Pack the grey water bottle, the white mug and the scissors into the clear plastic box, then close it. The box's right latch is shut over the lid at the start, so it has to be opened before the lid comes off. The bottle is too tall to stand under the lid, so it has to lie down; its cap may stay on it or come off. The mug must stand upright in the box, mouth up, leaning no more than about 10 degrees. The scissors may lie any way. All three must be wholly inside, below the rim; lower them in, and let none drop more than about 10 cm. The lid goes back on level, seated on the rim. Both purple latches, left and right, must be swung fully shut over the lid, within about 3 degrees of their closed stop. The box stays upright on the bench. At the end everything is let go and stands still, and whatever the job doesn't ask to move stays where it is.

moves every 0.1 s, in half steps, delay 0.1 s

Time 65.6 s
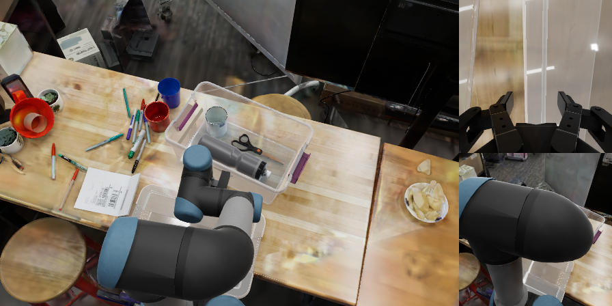C562 R480816378500600499473499404058

R501500503500500500460
R501500503500500500460
R500500500500500500460
R500500500500500500473
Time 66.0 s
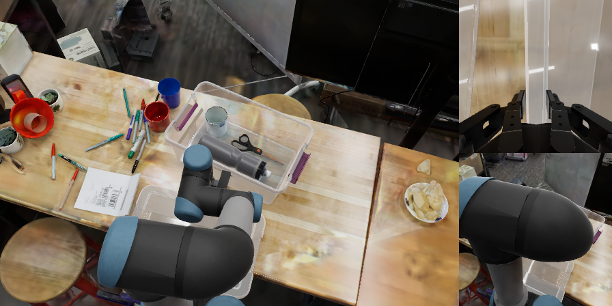C562 R480816378500600499473499404027

R500500500500500500473
R500500500500500500473
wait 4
R500486500
R500472500
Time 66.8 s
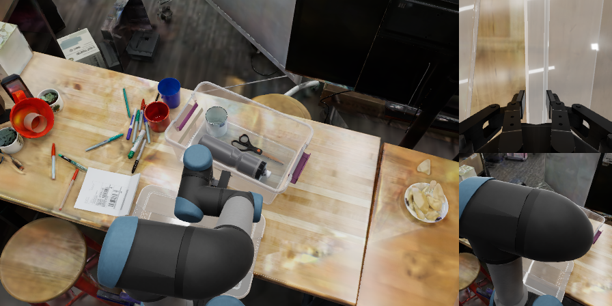C562 R480816378500600499473499404027

R500432500
R500404500
R499370502
R499360502
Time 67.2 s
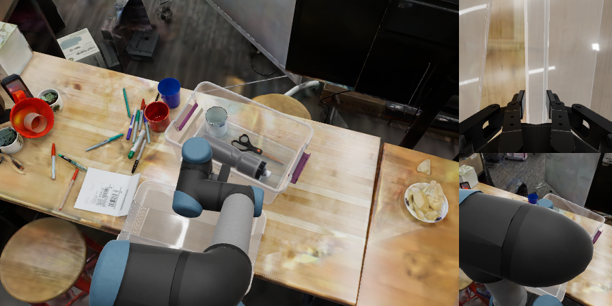C562 R480804378500600499473499404027

R501352503
R499354502
R505374510
R509394518
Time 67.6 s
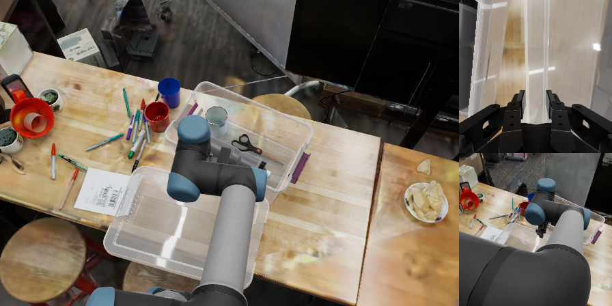C562 R480775378500600499473499404027

R532438552503504499490
R547464579503508499490
R569492614500510500490
R578494627500512500490
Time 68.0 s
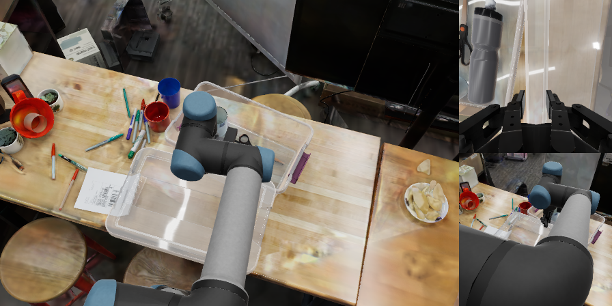C562 R486768388500600500471500404027

R585498637500512500490
R583498639500512500490
R584500639500512500490
R583500639500512500490
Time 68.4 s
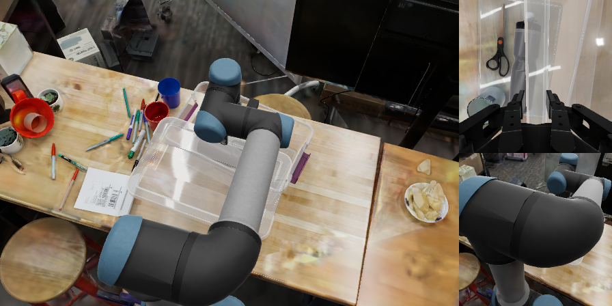C562 R500767412500600500464500407027

R583500637500512500490
R581500636500512500490
R575500622500512500490
R565502606500510500490
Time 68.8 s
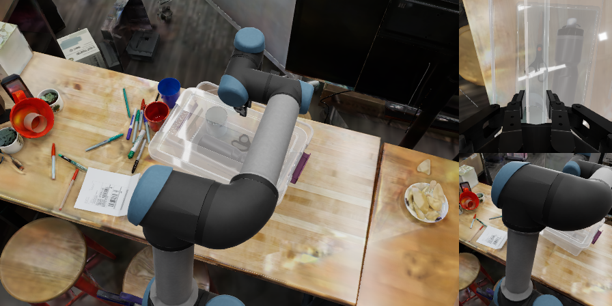C562 R515767437500600500457500410027

R542520567498506499490
R525536539
R509542511
R505534506
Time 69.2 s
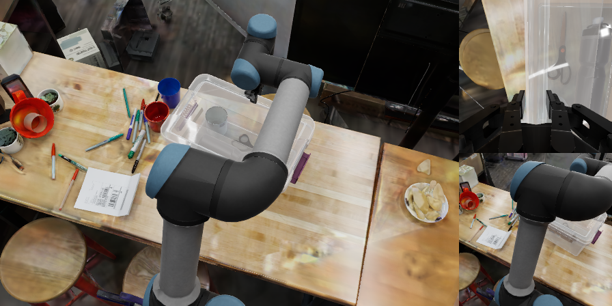C562 R522771449500600500454499411027

R501526498
R501524498
R501524498
R500524500
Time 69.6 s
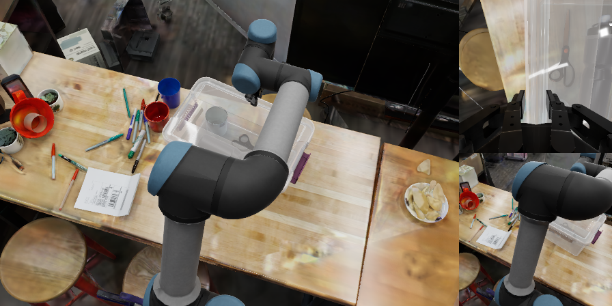C562 R523776449500600500454500411027

R501516498
R501508498
hold
hold
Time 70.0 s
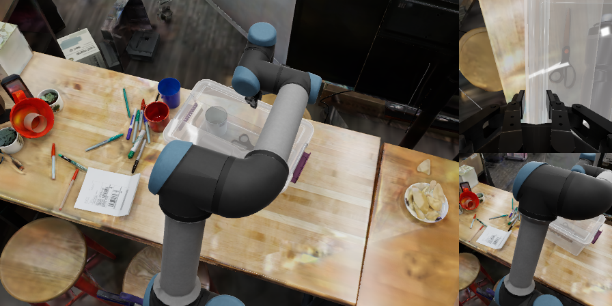C562 R523778449500600500454500411027

hold
R500500500500502500519
R500498500500502500519
R500498500500500500519
R500498500500500500512
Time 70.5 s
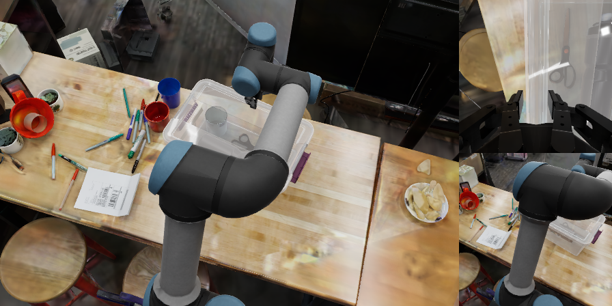C562 R523778449500600499453499412046

R500486500
R500474500
R487448500501500498500
R477430501499500496500
